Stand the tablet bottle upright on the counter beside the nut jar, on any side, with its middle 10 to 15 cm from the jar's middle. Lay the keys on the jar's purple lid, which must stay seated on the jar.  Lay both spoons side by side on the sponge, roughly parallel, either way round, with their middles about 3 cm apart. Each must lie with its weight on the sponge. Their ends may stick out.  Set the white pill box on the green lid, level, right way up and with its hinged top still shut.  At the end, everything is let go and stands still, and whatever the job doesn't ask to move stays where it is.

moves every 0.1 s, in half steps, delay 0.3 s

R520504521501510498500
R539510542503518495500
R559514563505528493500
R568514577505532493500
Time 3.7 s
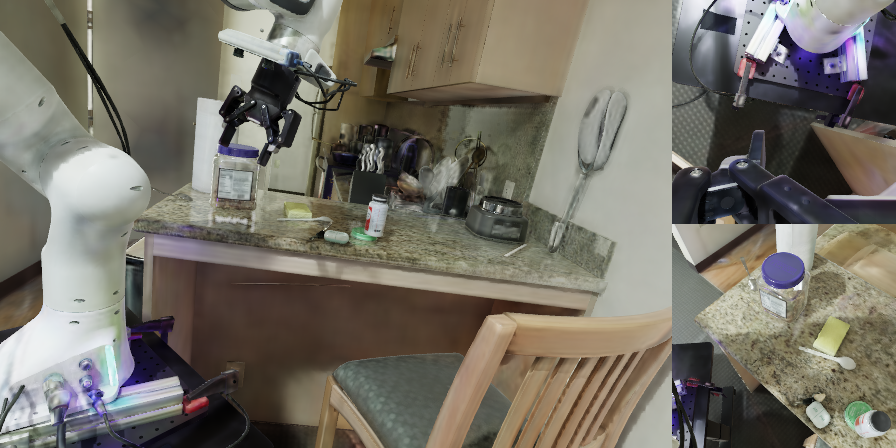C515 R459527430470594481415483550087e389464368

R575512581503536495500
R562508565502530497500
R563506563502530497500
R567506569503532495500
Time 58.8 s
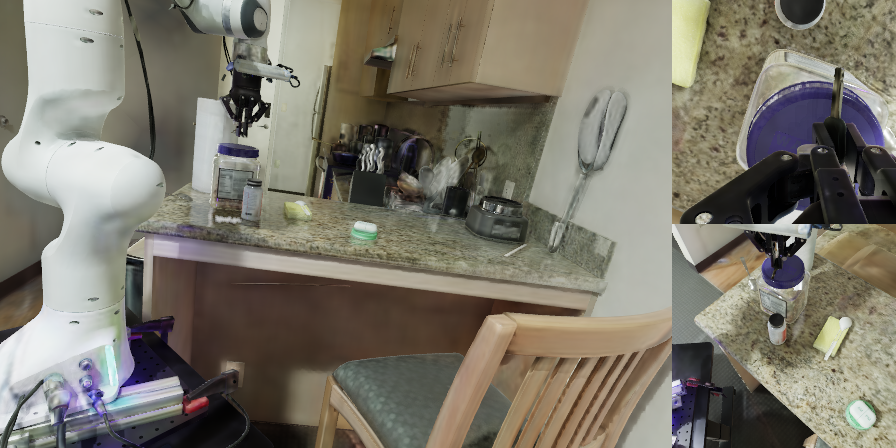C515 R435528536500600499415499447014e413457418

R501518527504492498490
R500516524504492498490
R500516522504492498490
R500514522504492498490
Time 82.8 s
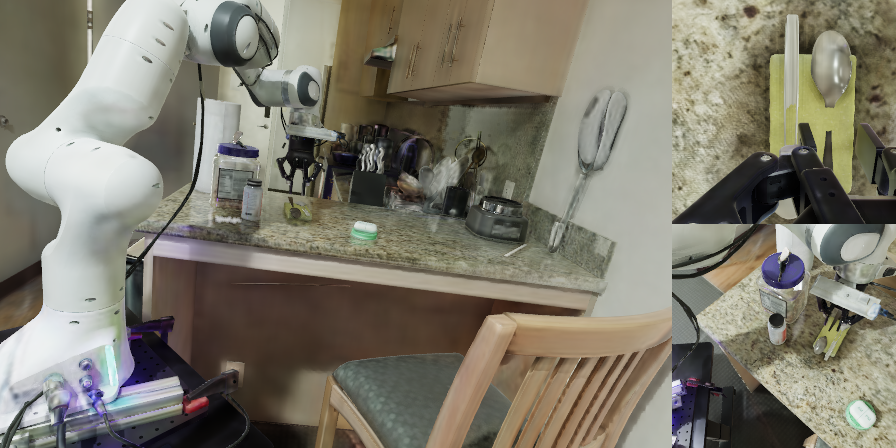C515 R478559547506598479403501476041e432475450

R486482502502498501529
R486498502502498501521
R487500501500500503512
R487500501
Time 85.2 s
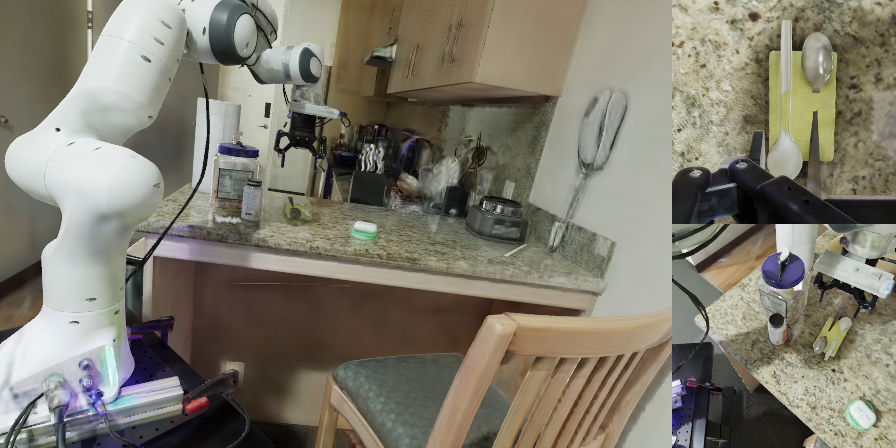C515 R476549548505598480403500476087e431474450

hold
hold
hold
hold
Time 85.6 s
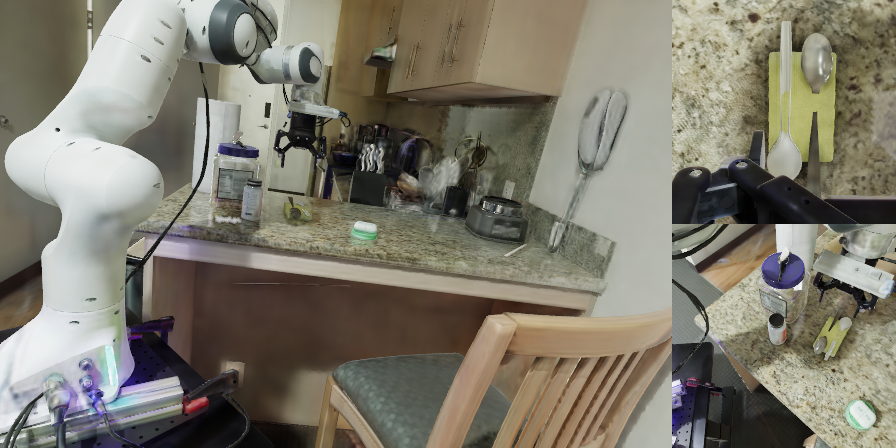C515 R476549548505598480403500476087e431474449

done
